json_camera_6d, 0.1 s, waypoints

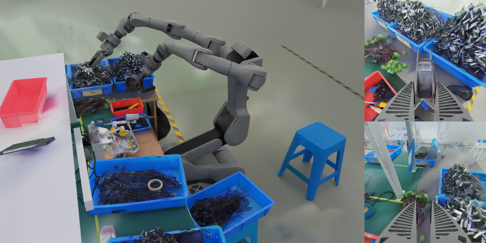R -573 -361 2032, -67 74 4, -50 -49 71, 34. L -284 -266 2094, -55 46 70, 50 -49 71, 51. Camera 1111, 0 -83 -56
{"right": {"position": [-0.573, -0.361, 2.032], "rotation": [-0.551, -0.457, -0.698, -0.498, -0.491, 0.715], "gripper": 0.034}, "left": {"position": [-0.284, -0.266, 2.094], "rotation": [-0.668, -0.743, -0.038, 0.504, -0.490, 0.711], "gripper": 0.051}}

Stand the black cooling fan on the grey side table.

{"right": {"position": [-0.573, -0.360, 2.033], "rotation": [-0.560, -0.456, -0.692, -0.490, -0.490, 0.721], "gripper": 0.034}, "left": {"position": [-0.295, -0.257, 2.101], "rotation": [-0.685, -0.727, -0.045, 0.476, -0.494, 0.727], "gripper": 0.010}}
